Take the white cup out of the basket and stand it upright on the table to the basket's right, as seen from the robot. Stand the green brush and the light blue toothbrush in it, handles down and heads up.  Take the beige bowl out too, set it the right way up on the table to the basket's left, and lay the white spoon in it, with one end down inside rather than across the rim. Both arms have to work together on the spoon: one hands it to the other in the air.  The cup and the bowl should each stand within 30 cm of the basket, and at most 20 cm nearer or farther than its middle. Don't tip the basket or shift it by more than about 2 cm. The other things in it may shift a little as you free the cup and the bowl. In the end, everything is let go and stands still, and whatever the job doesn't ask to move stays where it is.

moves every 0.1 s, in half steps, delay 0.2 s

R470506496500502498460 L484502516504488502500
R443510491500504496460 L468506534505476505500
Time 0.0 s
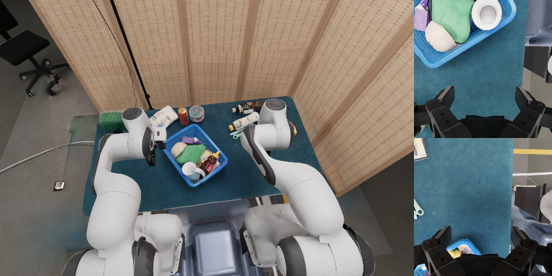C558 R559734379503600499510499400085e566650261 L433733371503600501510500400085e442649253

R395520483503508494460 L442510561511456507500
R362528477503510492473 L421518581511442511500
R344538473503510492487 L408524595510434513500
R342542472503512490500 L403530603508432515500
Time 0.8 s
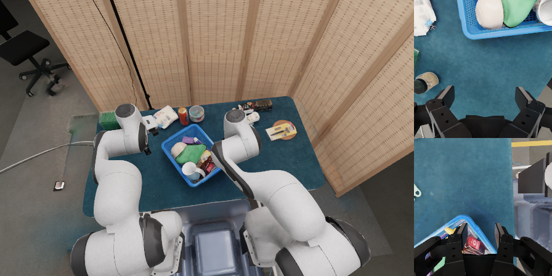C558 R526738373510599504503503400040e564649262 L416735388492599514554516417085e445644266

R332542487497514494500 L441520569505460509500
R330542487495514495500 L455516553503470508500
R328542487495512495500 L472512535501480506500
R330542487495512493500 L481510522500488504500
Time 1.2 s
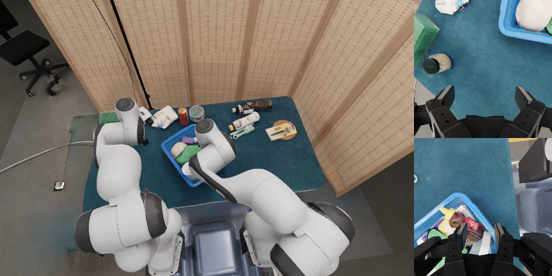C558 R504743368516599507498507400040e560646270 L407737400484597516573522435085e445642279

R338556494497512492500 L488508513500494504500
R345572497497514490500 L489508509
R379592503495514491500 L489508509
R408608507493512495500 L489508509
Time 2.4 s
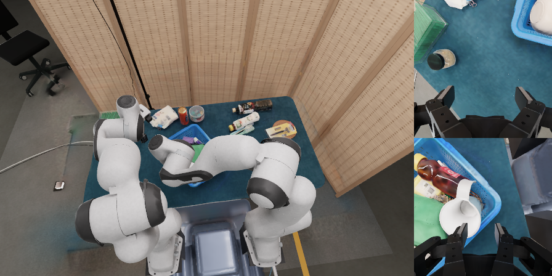C558 R466765364524597503487507401040e545645315 L404739403481597515576524440085e444641284

R496506500
R496506500
R498506500
hold
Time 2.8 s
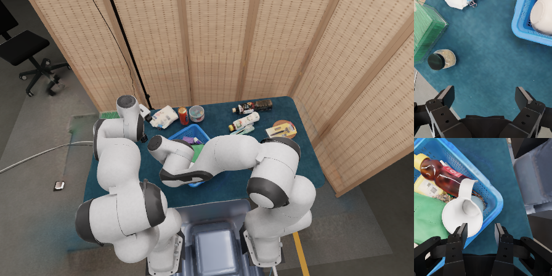C558 R466765364524597505487508401040e545645315 L403739403481597515576524440085e444641285

hold
hold
hold
R504498500
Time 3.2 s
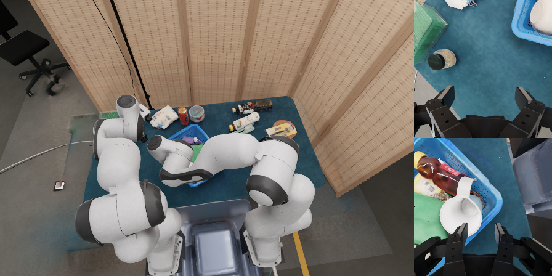C558 R465766364524597504487507401040e544646317 L403739403481597515576524440085e444641285

R504498500
R504498500
R502498498
R502498498
hold
L500500496
L500502496
L500502496
L500504496
R510520503 L500504496
R516538504 L500502496
R520554502
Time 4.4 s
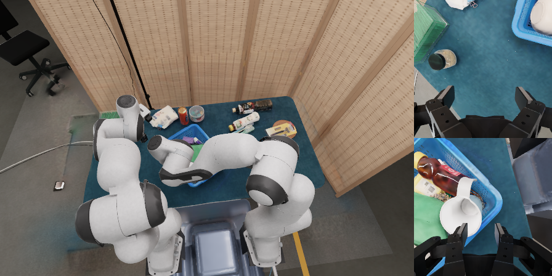C558 R465766364524597504487507401040e544646317 L403738403481597515576524440085e444641284

R518560500
R510560499
R506554501497502506500
R502546500497502506500
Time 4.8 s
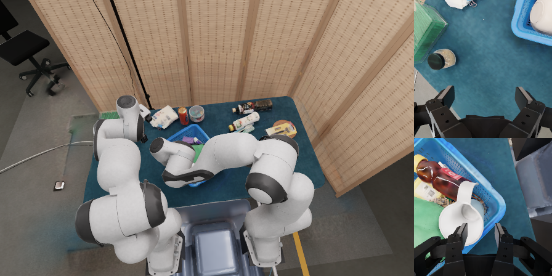C558 R468770365526596505487508401040e544646318 L404739403481597515576524440085e444641284

R500540500
R500536500
R500536500
R500536498
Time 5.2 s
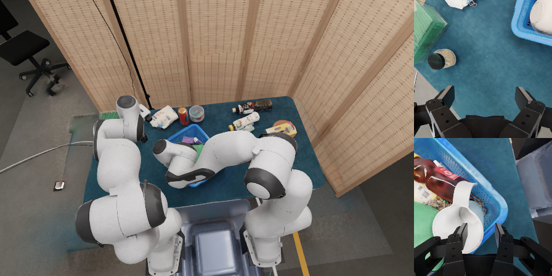C558 R469774365526597504487508401040e544647321 L404738403481597515576524440085e444641284

R500534498
R498528498
R496522498
R494518497
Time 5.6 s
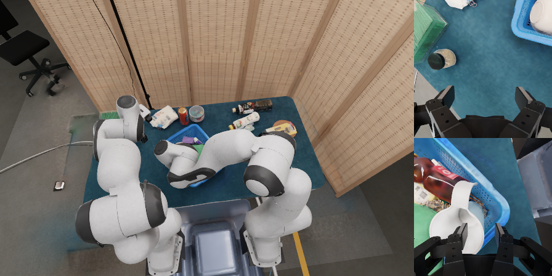C558 R470777365526597504487508401040e544648323 L404738403481597515576524440085e444641284

R494516497
R494516497
R497516496
R499512496
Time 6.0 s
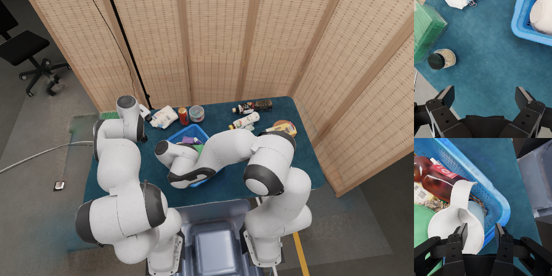C558 R470778365525597504486507401040e544648324 L404738403481597515576524440085e444641284

R498506498
hold
hold
hold
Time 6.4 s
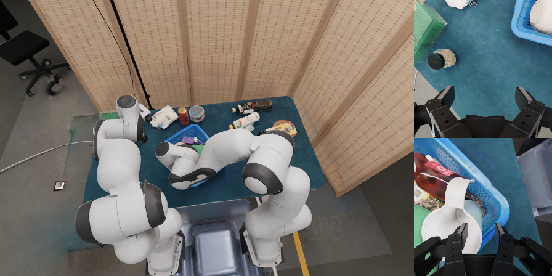C558 R470780365524597503486507401040e543648325 L404738403481597515576524440085e444641284

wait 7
R500498502500500500460 L502500500500500500480
R502498500500500500460 L502500500500500500480
R502498500500500500463 L502500500500500500482
R502500500500500500478
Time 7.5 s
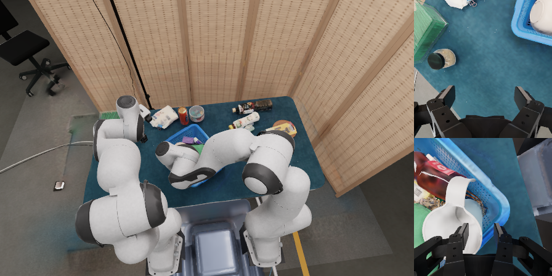C558 R469780365524597503486507401030e543648325 L403738403481597515576524440076e444641284

R502500498500500500492
R502500498500500500494
R502500498500500500494
R502500498500500500494
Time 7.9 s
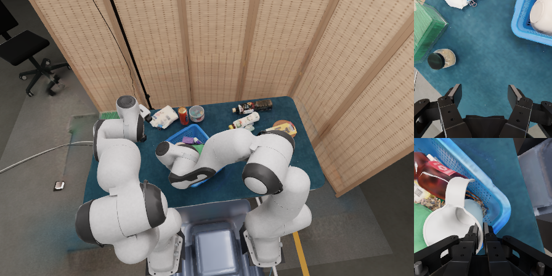C558 R469780365524597504486507401006e543648325 L403738403481597515576524440065e444641284

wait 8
R496480498
R492460499
R492412499500500502494
R494366499501500504494
R518332504503498508494
R545316510507496511494
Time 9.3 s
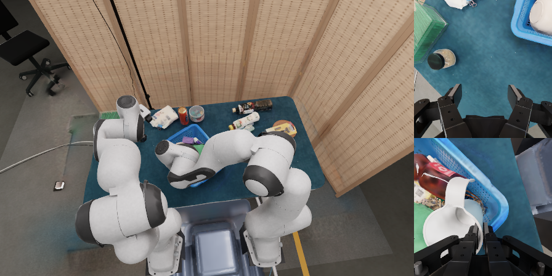C558 R469776365523597502485506401006e544647320 L404739403481597515576524440065e444641284

R602356519509496511494
R650404525509496509494
R684456527507498509494
R696488524505498511494
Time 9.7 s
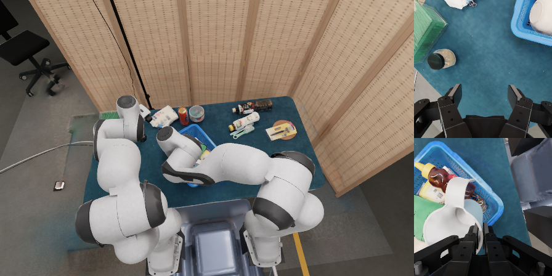C558 R473753367516599503485505401006e549643298 L404739403481597515576524440065e444641284

R689502521504498515494 L530512502
R677506520504496517494 L558524503
R669504519504496517494 L604542505
R665500518506496517494 L638556507
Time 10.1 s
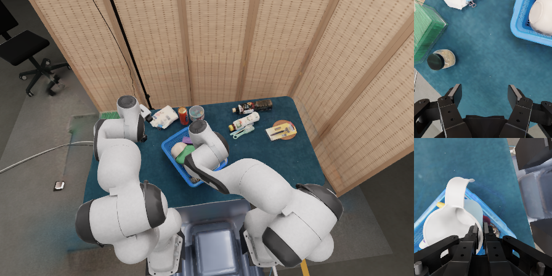C558 R503751373513599505484507402006e556644277 L405739403481597515576524440065e444641284

R659514520506496517494 L656564509
R656530523506496517494 L660568512
R623576517504496513494 L653578515
R589618513503496508494 L645588520
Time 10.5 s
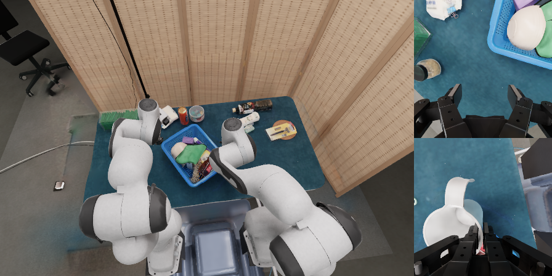C558 R525752376506600506484507402006e562646269 L422745403481597513576523439065e446641284

R546634506 L614602524
R516638504 L585612527
R499612506494496501494 L553600527501498494500
R493586511494496501494 L531584524499498492500
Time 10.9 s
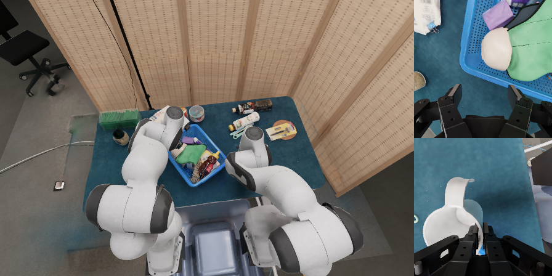C558 R543765378501599510483510402006e562646270 L445754402479597515575526439065e448641287

R492554515494496501494 L515556522501498494500
R494528515 L507532523
R496512516 L505516523
R496502518 L503508523502498496500
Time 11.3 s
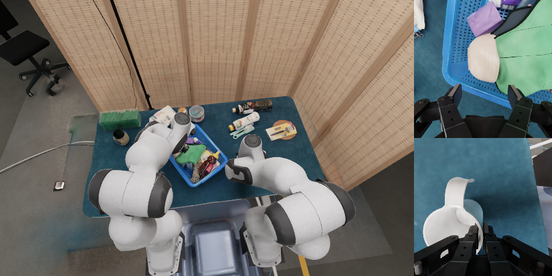C558 R543780377500600509483508402006e560642285 L452767403479597514575525439065e446642298

R498500518 L503506523503498494500
R498500518 L503506523503498494500
R498502514 L502508520
R499504510 L502508516
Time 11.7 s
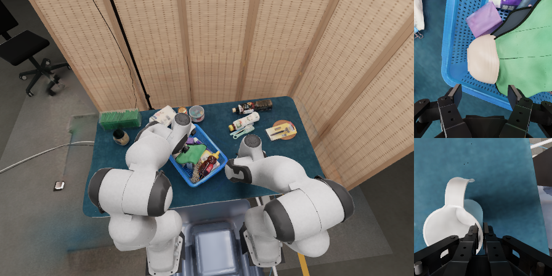C558 R543780377500600508483508402006e560642287 L452767403479597514575525439065e446642298

R498506504 L503508510
R498506500 L503506506
L504502502
hold
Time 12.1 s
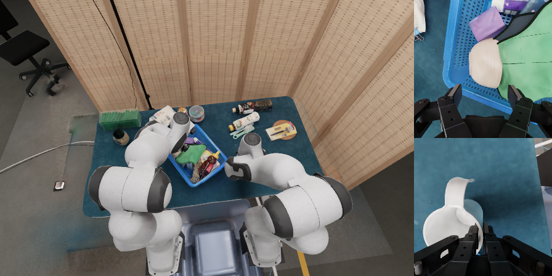C558 R543780379500600508484508402006e560642289 L452768405481597515576524440065e445642301

L500496498
R502496500 L499496496
R502496500 L499496496
R502496500 L499496496
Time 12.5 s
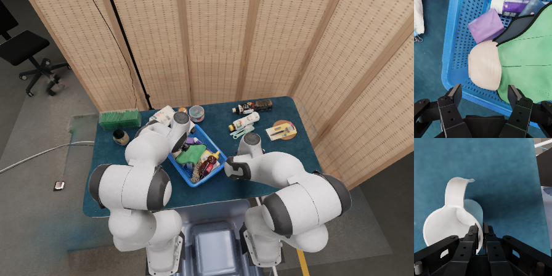C558 R542781379500600507485507401006e559641290 L453769406482597514576523440065e445643302

R502496500 L499496496
L499496496
L499496496
L499496496
R502504498 L496518498
R502510498 L494540499
R500518500 L492560501
R500524500 L494576503
R500532498 L498582504
R500536496 L499580506
R500538496 L499560506
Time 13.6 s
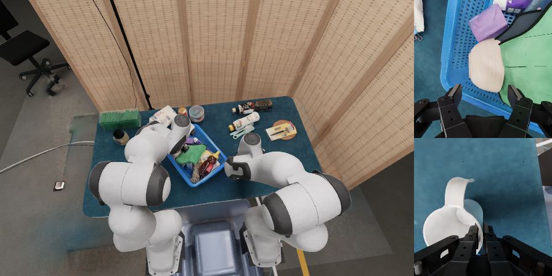C558 R543781380500600508485508402006e559641291 L451772406480597516576526441065e444643305

R500536496 L499540506
R500532496 L499522508
R499528496 L501516510
R499526496 L494512517502502500500
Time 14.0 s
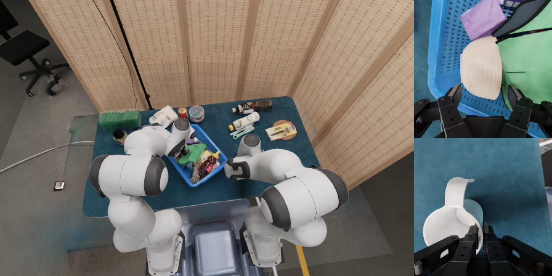C558 R543784380500600508485508401006e559641295 L451781406481597515577524440065e441645311

R499524496 L487508527502502502500
R499524496 L480506534503502504500
R499524496 L475504539505502507500
R499522496 L474500543508500513500
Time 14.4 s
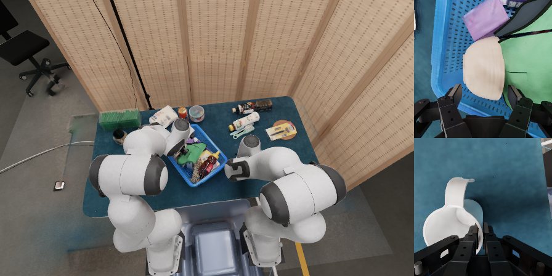C558 R543786380500600508485508401006e559641298 L450780407480597516576526440065e441645312

R499518496 L474498543514500518500
R499516496 L476496543517500522500
R497514496 L481494540519500527500
R496514498 L488498529512500520500
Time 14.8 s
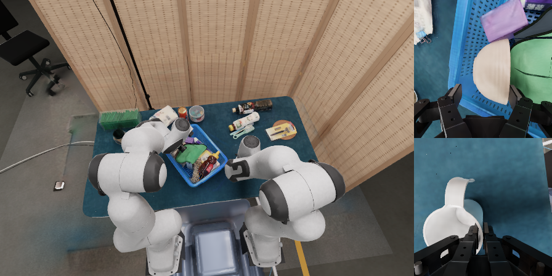C558 R543787380500600508486507401006e559641299 L446779412474594521574533442065e440645314

R499512496 L491496525511500522500
R499510496 L489496525513500524500
R500506496 L489498523511498522500
L489498523513498522500
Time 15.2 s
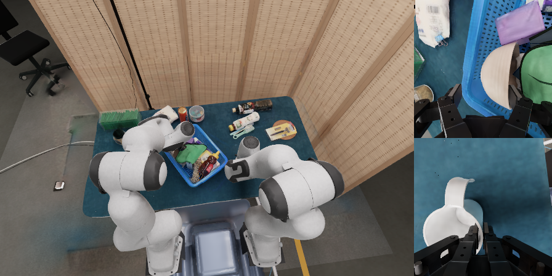C558 R543788379500600508485507401006e558641301 L444777416464588531569548445065e440646315

L489496525515498524500
L489498523513498522500
L489498523515500524500
L489496525517500526500
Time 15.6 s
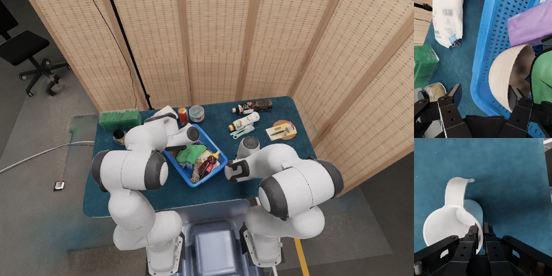C558 R543789379500600508485507401006e558641302 L442776418455581537564559450065e441646316

L489498523513500522500
L494500517508498515500
L496502516503498508500
L494502513501498506500
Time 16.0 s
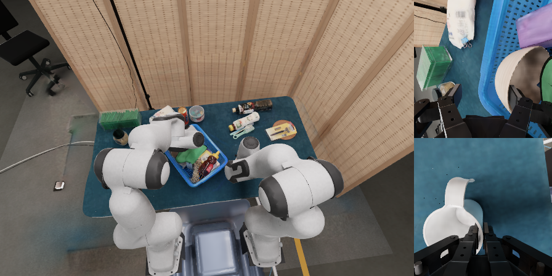C558 R543789379500600508485507401006e558641302 L441776419448573543558568455065e442647318

L494502513
L495502511
L497502510
L499504508
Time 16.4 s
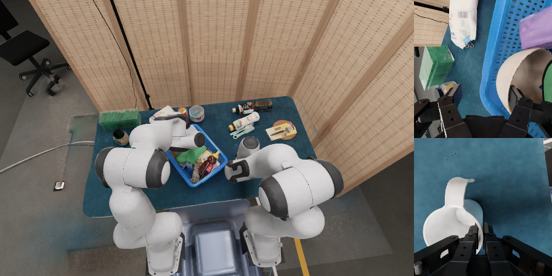C558 R543789379500600508485507401006e558641302 L441775420446572544557569456065e442647318

L500502504
hold
hold
hold
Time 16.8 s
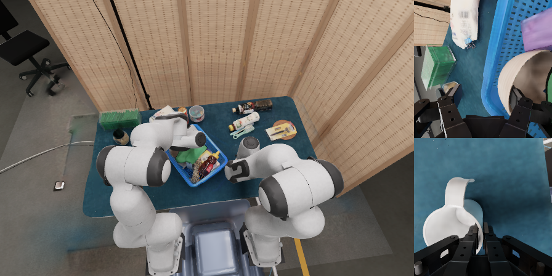C558 R543789379500600508485507401006e558641302 L441776421444571544555571456065e442648320

hold
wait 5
R500500498502500500530 L513514490502506502460
R500500498502500500530 L527530481503510504460
R500500498502500500529 L531538478503510504460
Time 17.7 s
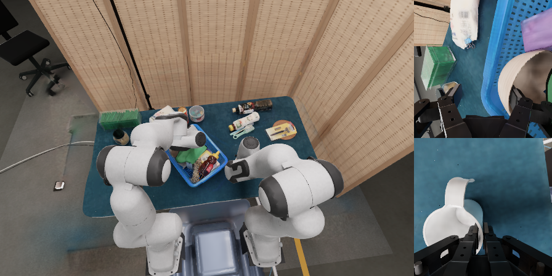C558 R543789379500600508485507401006e558641302 L441776422444571544555571456064e442648321

R497496508502500502517 L527542475501508504472
R494458513504500502506 L516530482500504502488
R494424515 L508518487
R499378526501496504500 L501510488
